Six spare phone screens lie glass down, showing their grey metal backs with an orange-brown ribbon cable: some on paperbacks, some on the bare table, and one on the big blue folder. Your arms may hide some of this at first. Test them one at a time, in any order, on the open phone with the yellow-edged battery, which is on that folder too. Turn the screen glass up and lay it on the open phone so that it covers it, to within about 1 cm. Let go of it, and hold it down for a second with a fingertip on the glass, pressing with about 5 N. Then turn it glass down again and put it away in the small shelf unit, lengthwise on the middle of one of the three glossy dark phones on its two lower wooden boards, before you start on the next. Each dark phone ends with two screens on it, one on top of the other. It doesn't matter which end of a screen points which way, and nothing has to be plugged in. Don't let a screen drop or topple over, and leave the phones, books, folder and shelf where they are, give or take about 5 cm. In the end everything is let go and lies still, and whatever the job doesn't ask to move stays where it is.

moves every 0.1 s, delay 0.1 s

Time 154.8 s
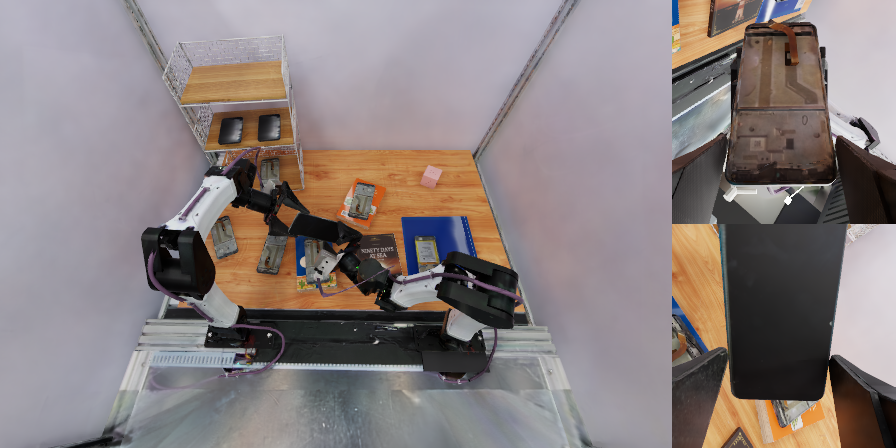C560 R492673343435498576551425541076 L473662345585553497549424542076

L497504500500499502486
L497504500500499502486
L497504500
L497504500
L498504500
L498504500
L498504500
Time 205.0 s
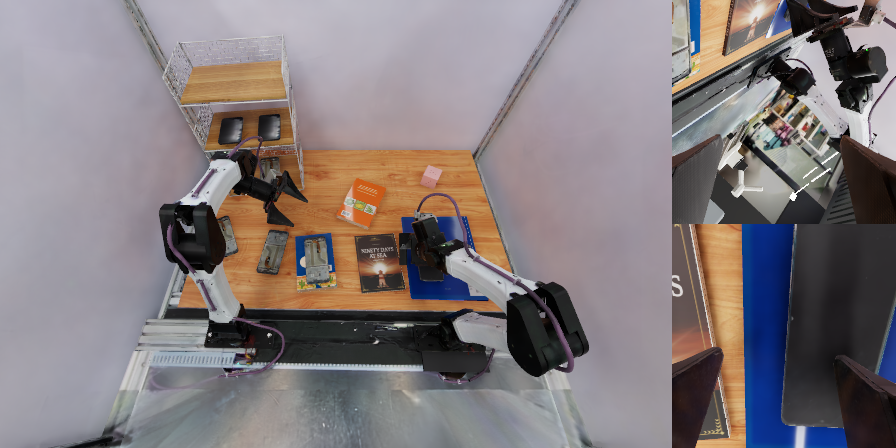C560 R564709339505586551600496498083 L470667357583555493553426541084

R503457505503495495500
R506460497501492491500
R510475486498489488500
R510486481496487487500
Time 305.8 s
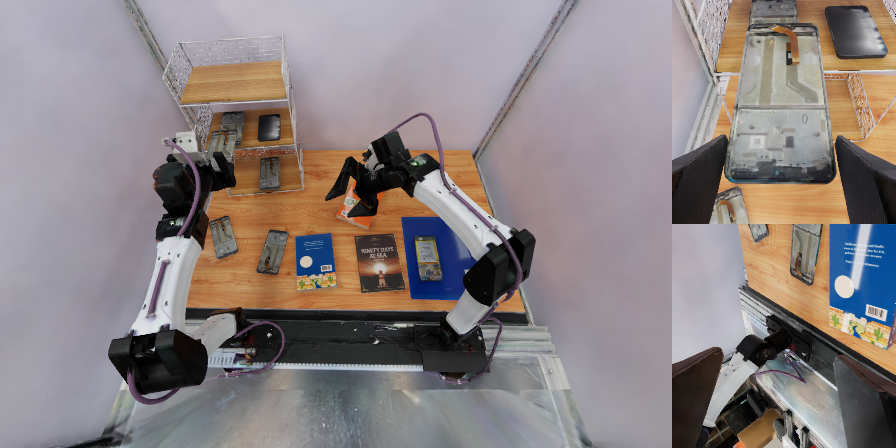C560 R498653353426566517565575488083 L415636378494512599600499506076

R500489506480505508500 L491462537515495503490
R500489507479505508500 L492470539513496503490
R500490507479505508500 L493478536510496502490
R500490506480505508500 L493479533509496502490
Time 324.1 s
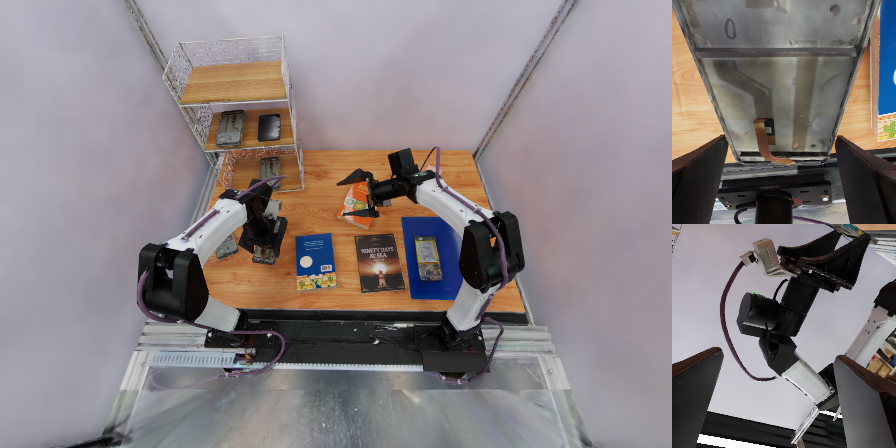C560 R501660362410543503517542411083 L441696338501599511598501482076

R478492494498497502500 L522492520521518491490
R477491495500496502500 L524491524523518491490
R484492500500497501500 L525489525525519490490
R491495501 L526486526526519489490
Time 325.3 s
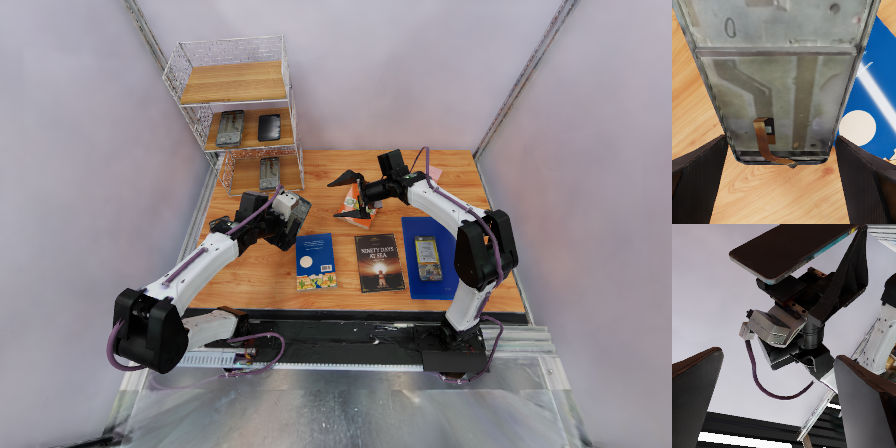C560 R494659361409542499518538409083 L458687352540572557579504439076

L530470524531520488490
L530468524532520488490
L529466522533520488490
L528464522533520488490
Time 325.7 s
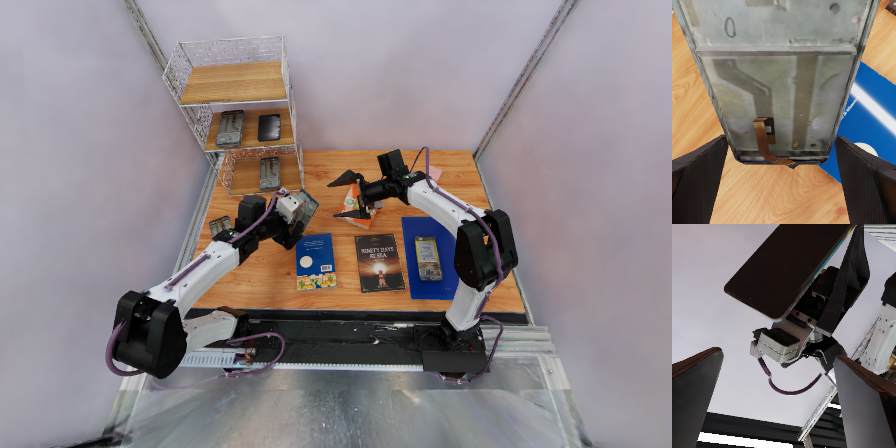C560 R494660361409542499518537409083 L464685356553558562570511430076

L526462521534520488490
L526463520534520488490
L524466518533520489490
L523468516532519489490
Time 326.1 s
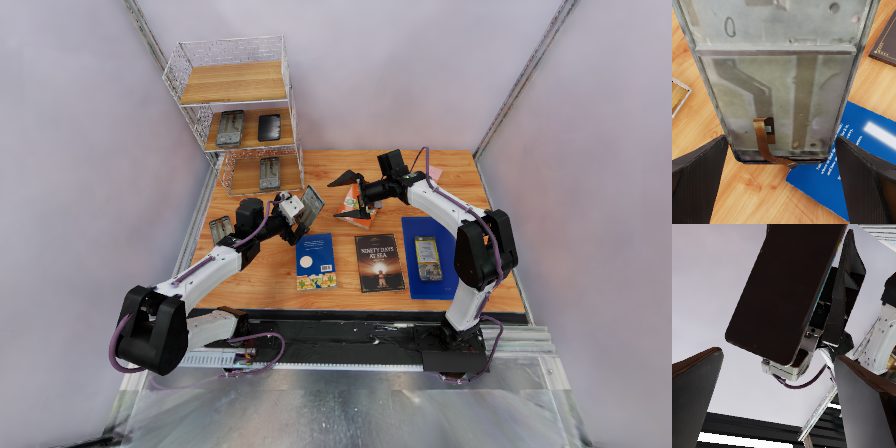C560 R494660361409542499518537409083 L471679360570534563558524422076

L522466514532519490490
L521465512533519490490
L520466510533519490490
L518469508532518490490
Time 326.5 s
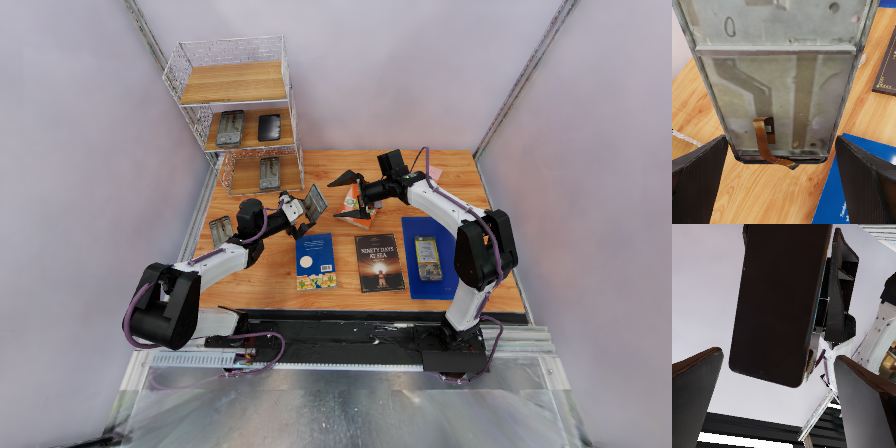C560 R494660361409542499518537409083 L477676364580518558550535420076

L513473504526514492490
L509479502520511494490
L505483500516508496490
L504489502512506497490
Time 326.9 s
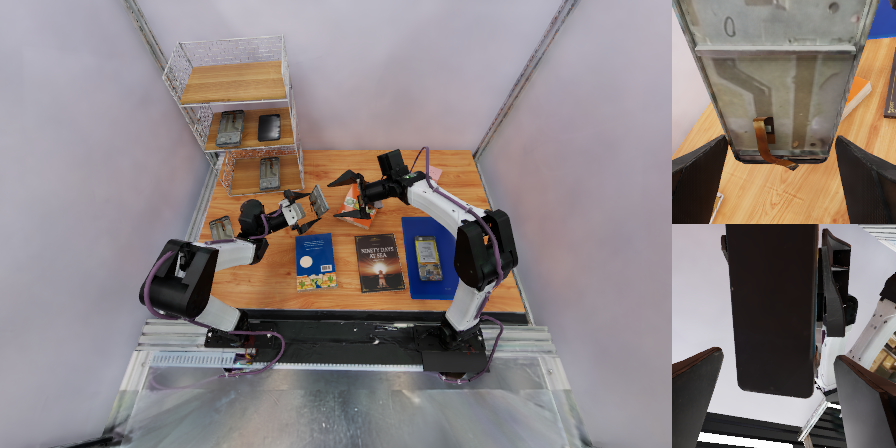C560 R494660361409542499518537409083 L482672367588501547542547422076

L502495504509505498490
L501497505507503498490
L500497505506502498490
L499494505505502499490
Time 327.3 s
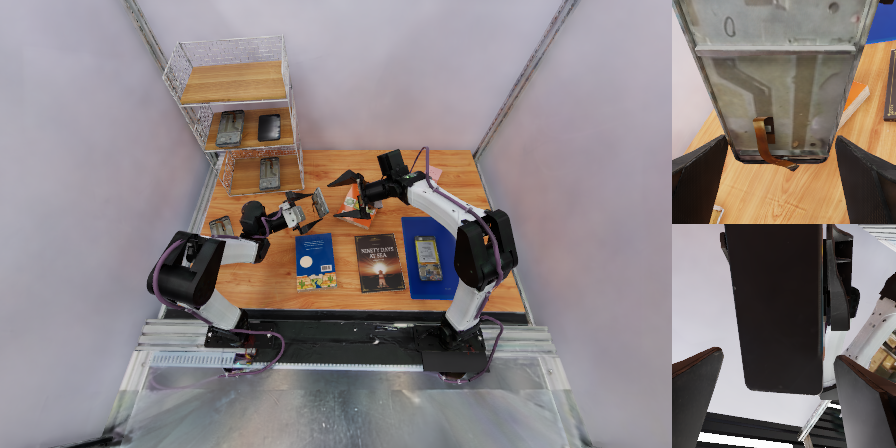C560 R494660361409542499518537409083 L483674367590498544539549422076

L498492505505501499490
L498490504505501499490
L498491504505501499490
L498491504505501499490
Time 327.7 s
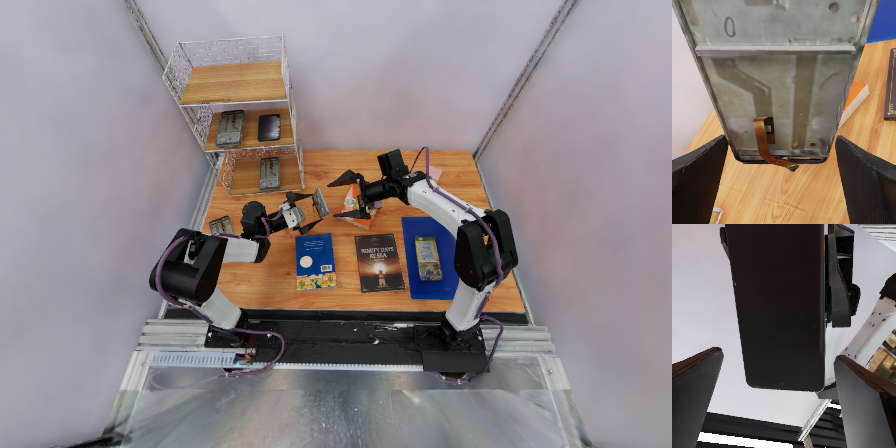C560 R494660361409542499518537409083 L483674367590498543538550422076

L498491504505500499490
L498492504504500499490
L499494503503500499490
L500497502
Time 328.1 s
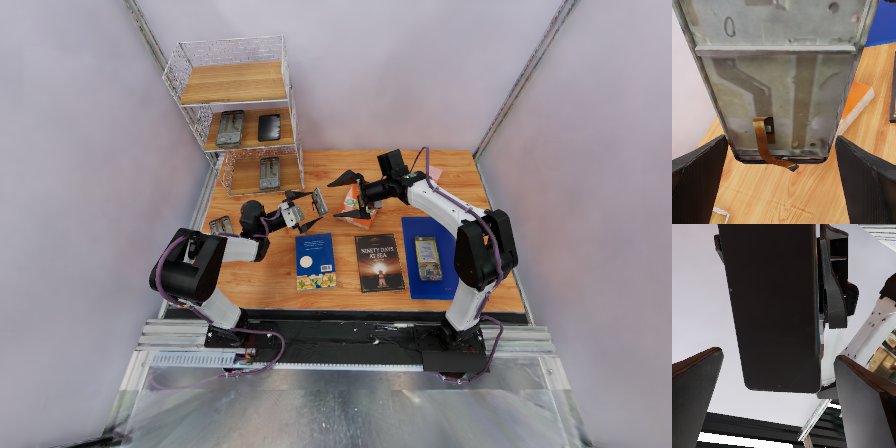C560 R494660361409542499518537409083 L483673368590496543538551423076

hold
hold
hold
hold
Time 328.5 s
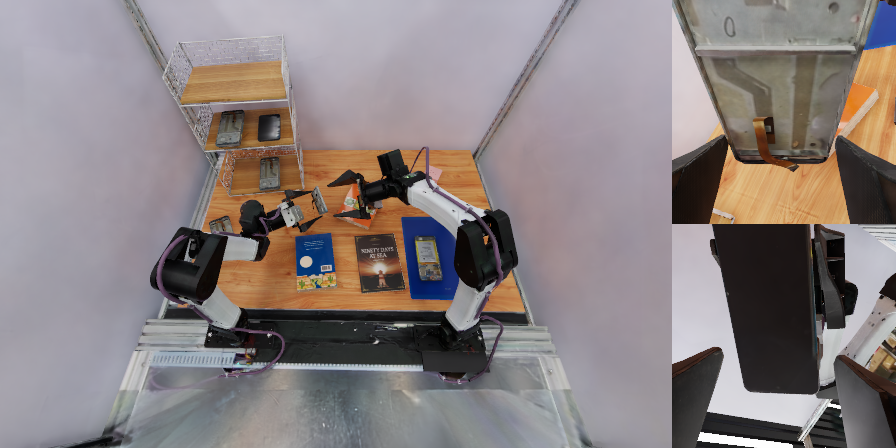C560 R494660361409542499518537409083 L482672368590495542538553424076

R497499499501501501500
R495498499
R491496497
R489497494502502501500
R488497493
R488497493502503501500
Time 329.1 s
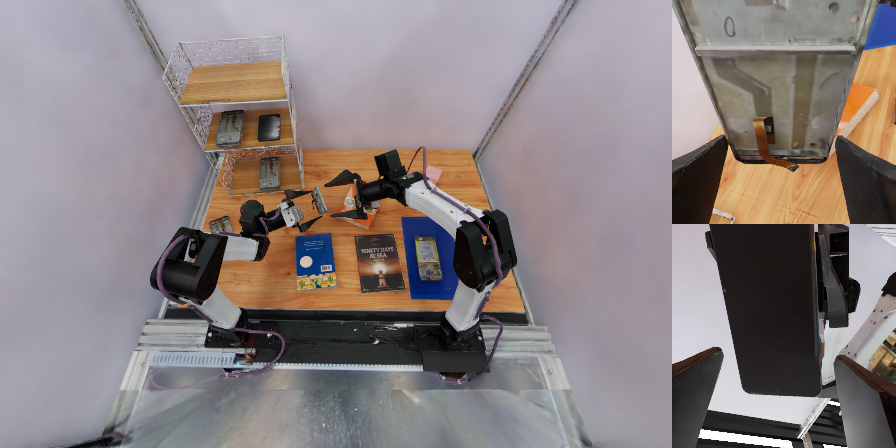C560 R492659360409541498519538409083 L482672368590495542538553424076

R492498494502503500500
R495497496502503500500
R498495499502502499500
R500495500502502499500
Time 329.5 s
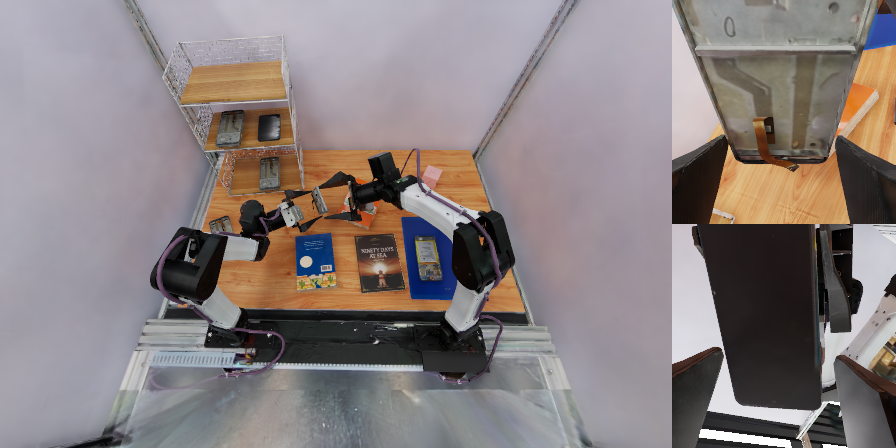C560 R487658358408540498519538409083 L482672368590495542538553424076

R500495499505497498500
R499494498508494496500
R497493499512490495500
R497498497512487494500
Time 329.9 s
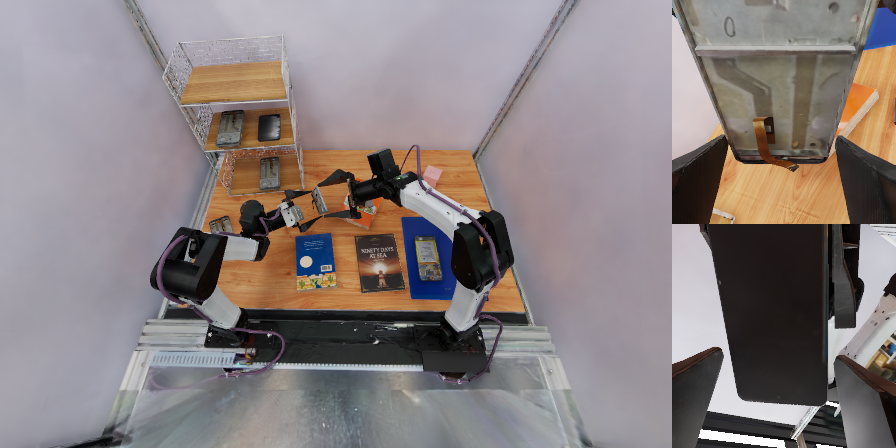C560 R487656359409540497521542412083 L482672368590495542539553424076

R499504496510487494500
R501503495509488495500 L501501498
R503503494507491497500 L501501498
R503503495505494498500 L501501498
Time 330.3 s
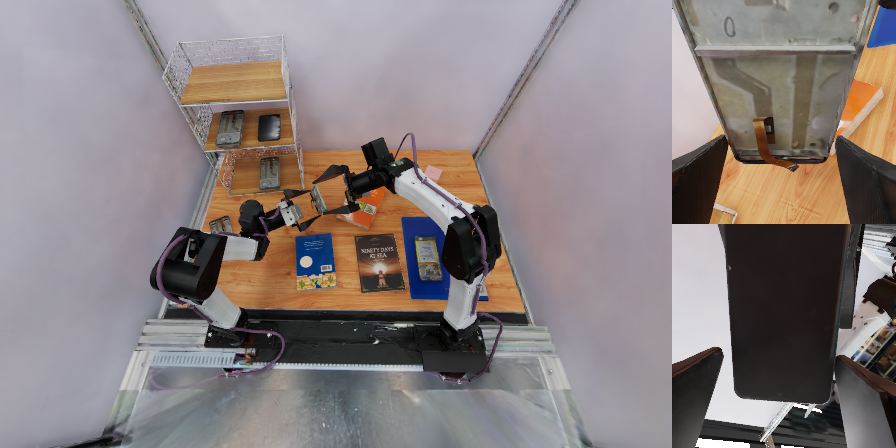C560 R485654360411545492532550420083 L482672369590495544540553425076

R503503495502496499500 L501500498
R503503497501497499500
R502502498
R502502498
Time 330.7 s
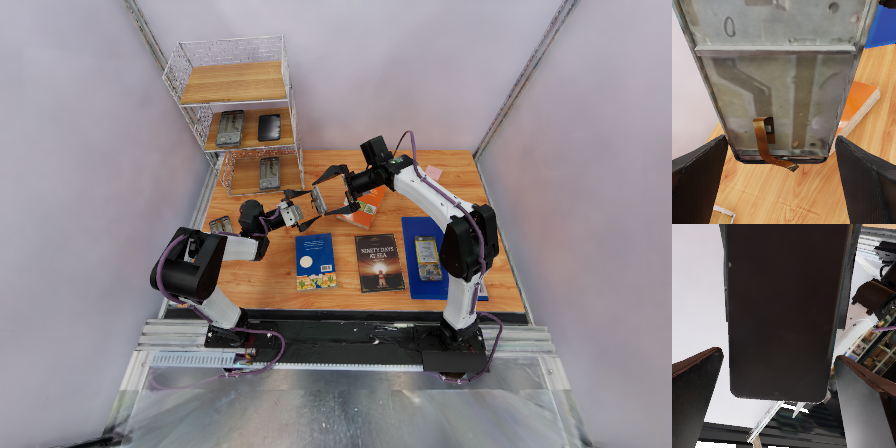C560 R485655359412546491536552423083 L482672369590495543539552424076

R502501498
R502501498
hold
hold
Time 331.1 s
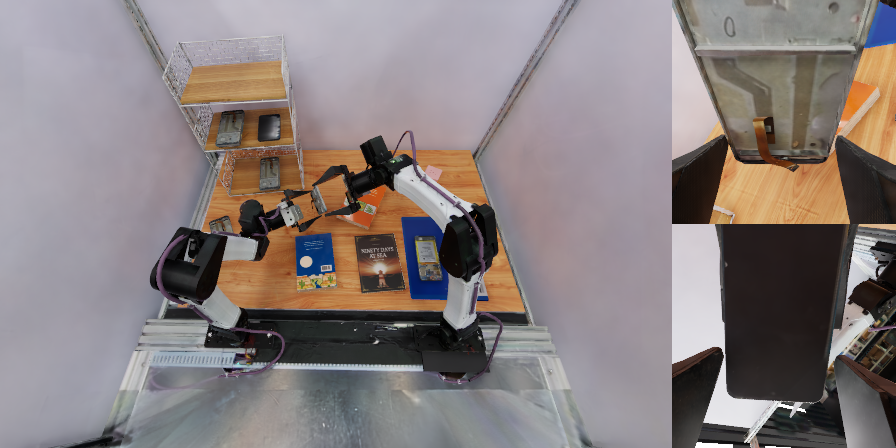C560 R486655359412547490537552423083 L482672369590495543539552424076

hold
hold
hold
R500500501500501500477
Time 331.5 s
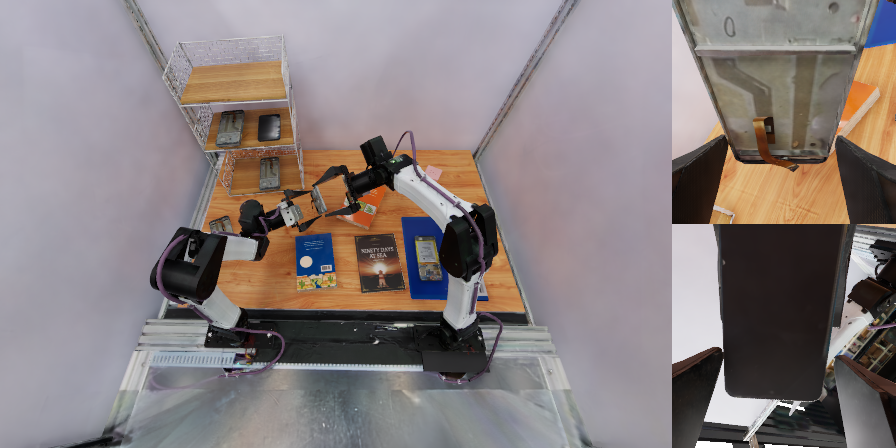C560 R486655358412546489537552423083 L482672369590495543539552424076

R500500501500501500477
R500501501500501500483
R500501501500501500486
R500501500500500500486
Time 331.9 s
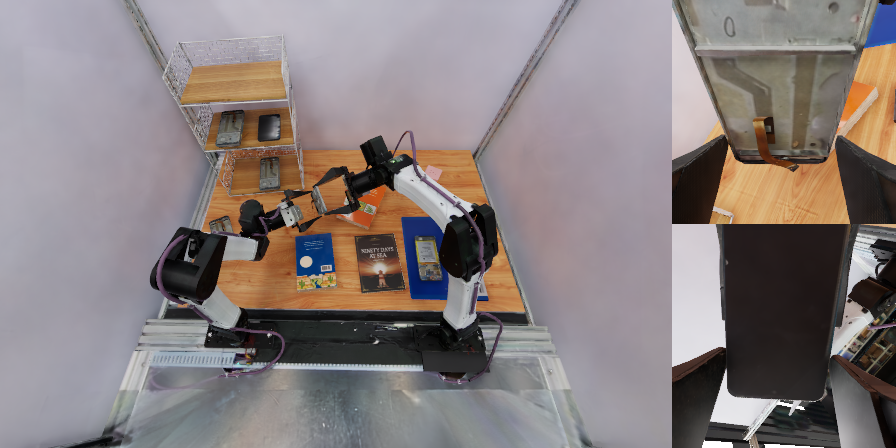C560 R486655358412546489537553423076 L482672368590495542538552424076

R500501500500500500486
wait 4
L500499500501500500514
L500500500501500500509
L500500499500500500508
hold
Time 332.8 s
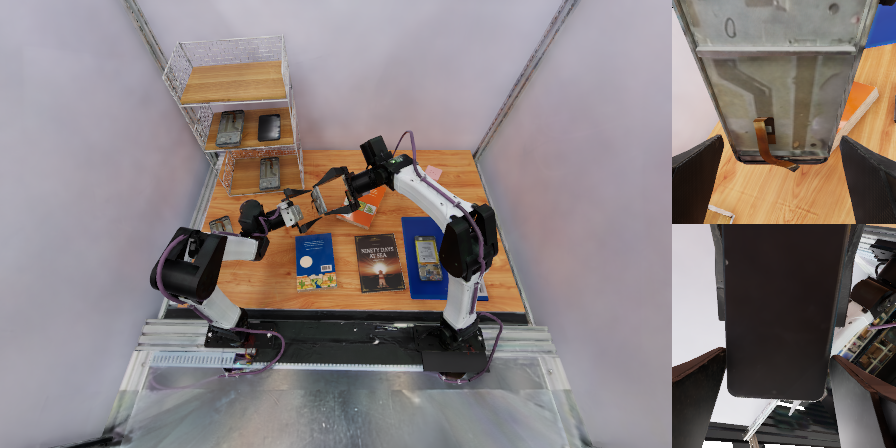C560 R486655358412546489537553423076 L482672368590495542538553424083

R501501500 L498502496
L496503493
R507502503501501499490 L490507489497501500500
R512502505501501498490 L484510486496501500500
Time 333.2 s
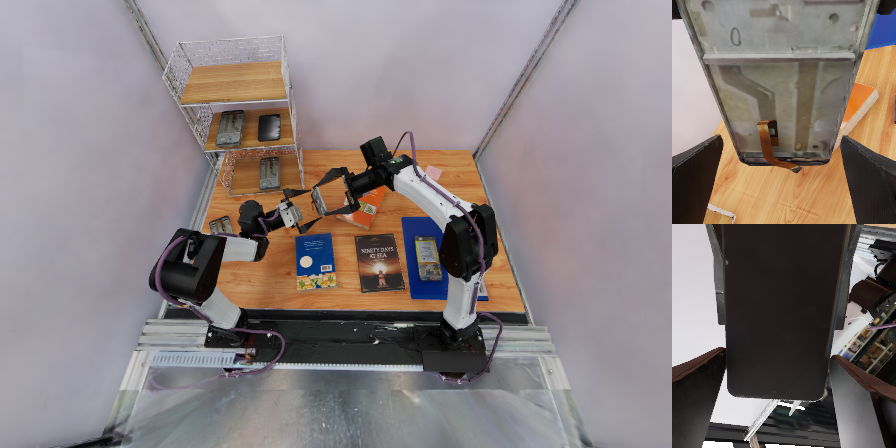C560 R486655358412546489537552423076 L482671367590495542538553424084

R522506502506499493490 L479514488489499500500
R530510497510498488490 L478517489483498500500
R534518488513495483490 L484512494478497499500
R536521482515493480490 L491510498473497498500
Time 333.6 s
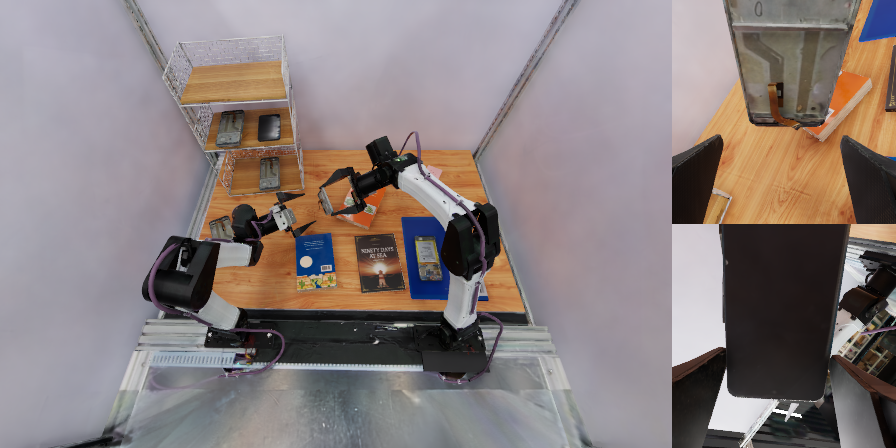C560 R491659360415551491540553425076 L477672365589497545541549423084

R530515481514493483490 L495512499475497498500
R533512479516491482490 L496512500472497498500
R535511479518490480490 L496513499469496498500
R541513479521490478490 L496513497466495498500
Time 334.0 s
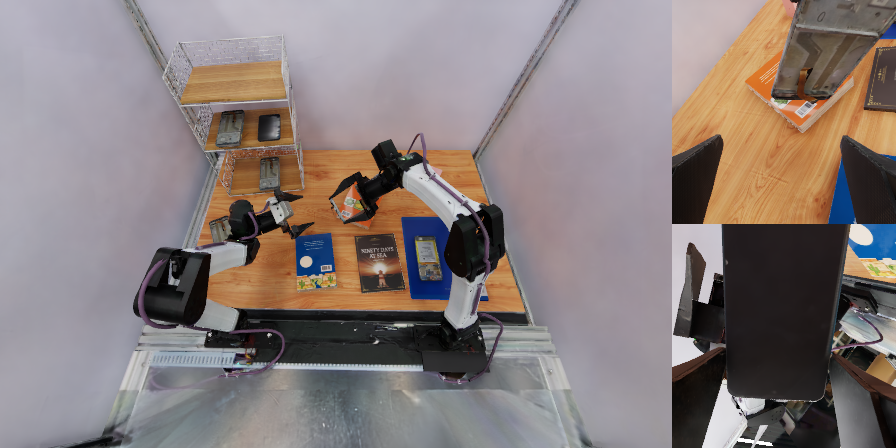C560 R499666357424565492552553434076 L476673364588504546543533416084

R544516479522490476490 L495511496465495497500
R547517479522490476490 L495511495464494497500
R547516482522491475490 L495511494463494497500
R548517484521491475490 L495509494463494498500
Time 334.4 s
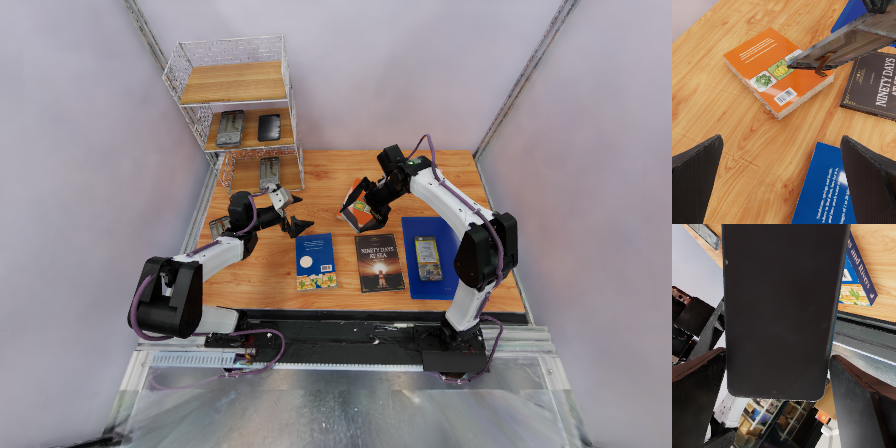C560 R509671351438578499568553449076 L475673364587514548547509412084

R548517485521491475490 L495506494464494498500
R549517486520492474490 L495505493465494498500
R549517487521492474490 L494506492465494497500
R548516489522492475490 L494506491466494497500
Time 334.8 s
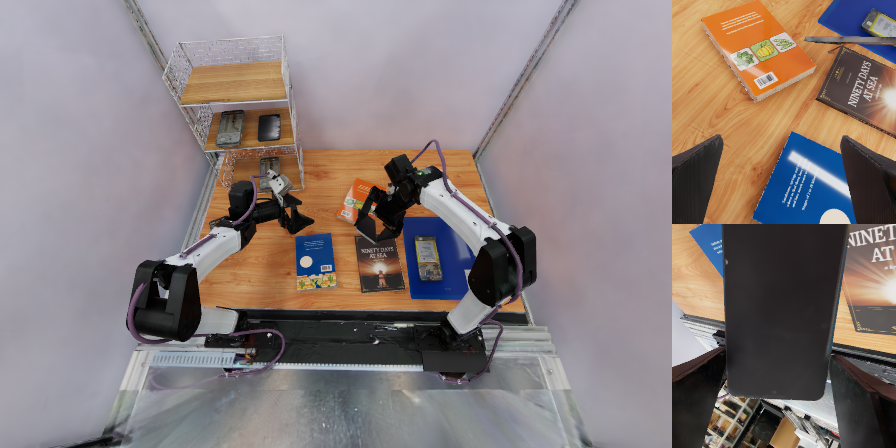C560 R522678346455589508581544462076 L475672363585526546551484415084

R546515490522491475490 L494505491466493497500
R544514491522490475490 L495505491465494497500
R544514493523490474490 L495505491465494498500
R545514493523491474490 L495507492464494498500
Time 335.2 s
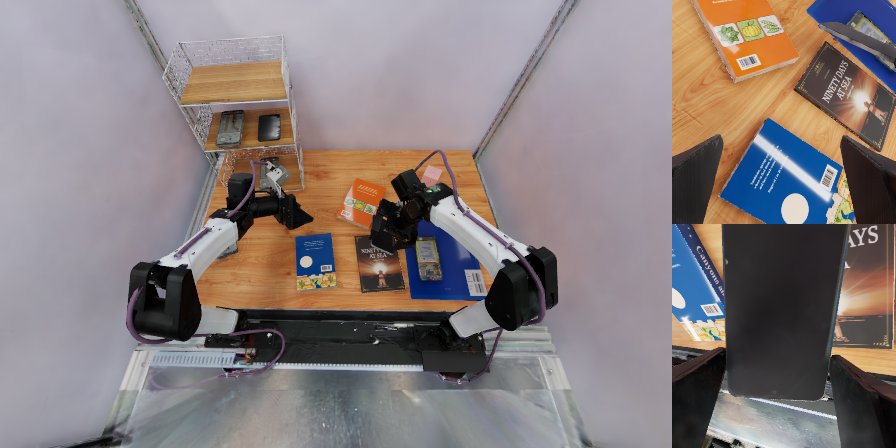C560 R534684340472594519591532475076 L474670362583535543555463425084

R546514494523492474490 L495509490463494498500
R546512496523492474490 L495508491465494497500
R545511497523492474490 L495507492466494497500
R534504503518495480490 L496506493474496498500
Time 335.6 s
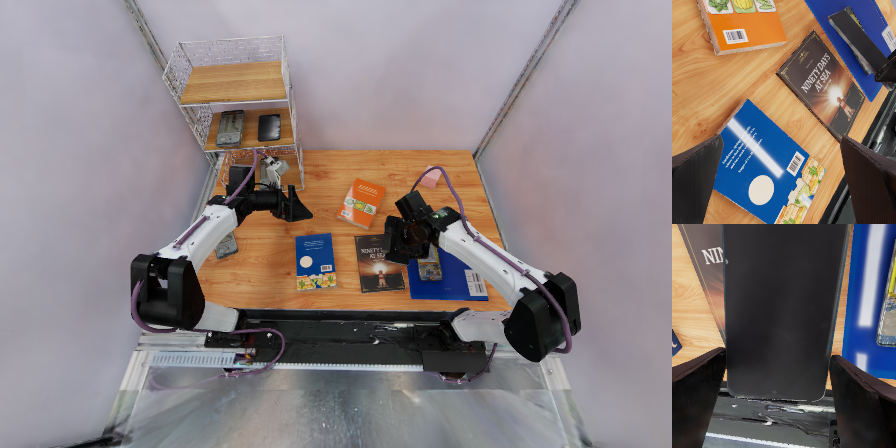C560 R544690335487594531597518486076 L474670361582543538557446438084

R529505503517495483490 L497504497480497498500
R524505505516496486490 L497502499485498498500
R520507503514497488490 L498502501488498498500
R516506502511498490490 L498502502490499498500
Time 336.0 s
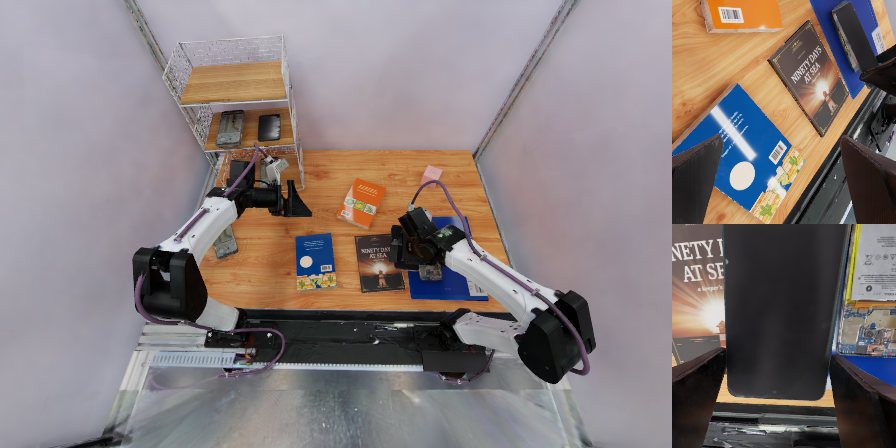C560 R552695331498591542600505494076 L473670361581549533559436452084

R511504507509499492490 L498503501492499498500
R510505506508500493490 L498503501493500498500
R510505505507500493490 L498503501494500498500
R509503505506500494490 L498503501495500498500
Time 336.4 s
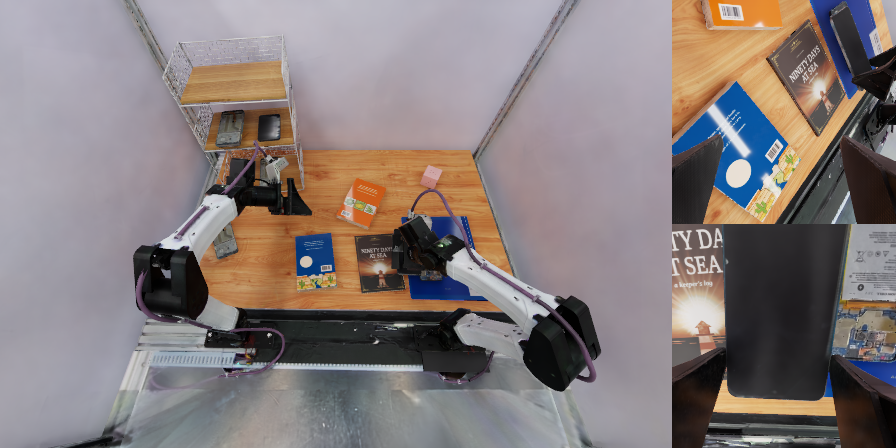C560 R554699330501589545600501497076 L473669361580550532560434454084

R508499506506500495490 L499503501495500498500
R508498506506500495490 L499503501495500498500
R509499504505501494490 L499502501496500498500
R510501503504501494490 L500500500497501498500
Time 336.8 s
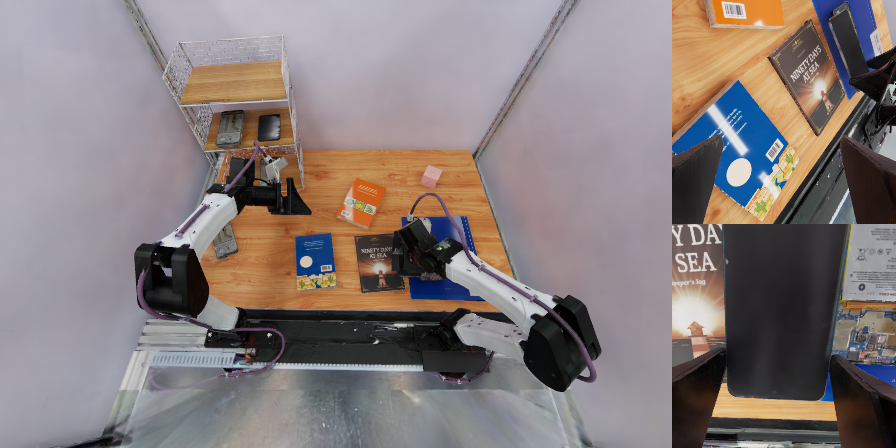C560 R554701329501589545600500497076 L472670362580551532560433456084

R510500503504501494490 L501498498
R509498504504501494490 L502497498
R508496505504501494490 L502499498
R508495506505501495490
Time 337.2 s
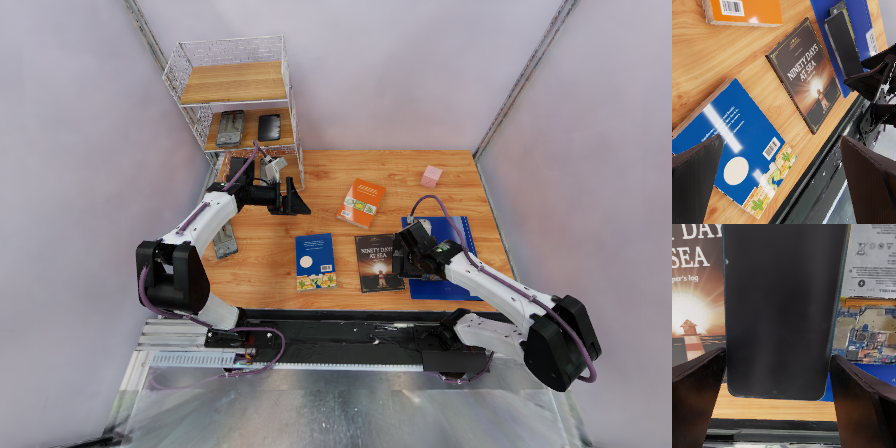C560 R555703328501590544600500497076 L472670362581550530559431457084

R508495506505501495490
R508495506505501495490
R507496505504501495490
R506496504503501496490
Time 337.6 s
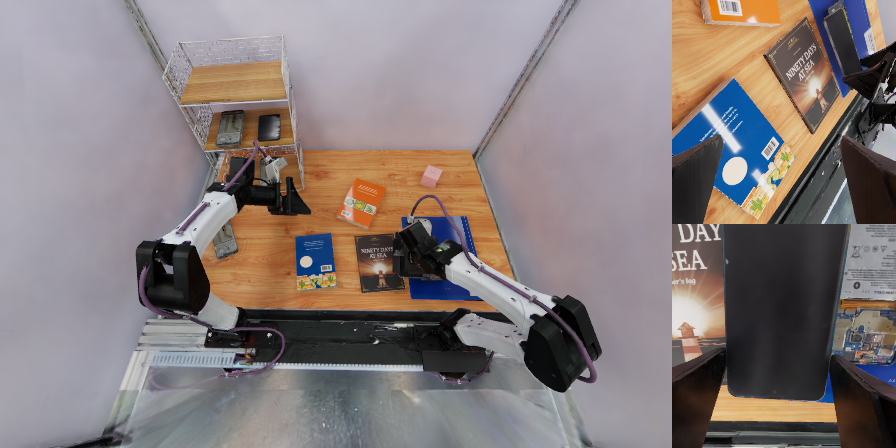C560 R556702329503589546600498497076 L472670361581550530558431457084

R504498503502500497490
R502498502
hold
hold
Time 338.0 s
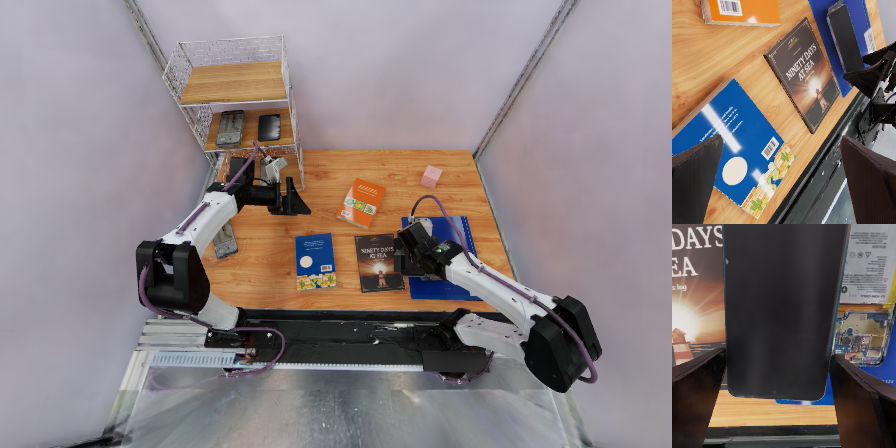C560 R557702330506588548600495496076 L472670361581550530558431457084

hold
hold
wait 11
R503499499499496500490
R507499497499492499490
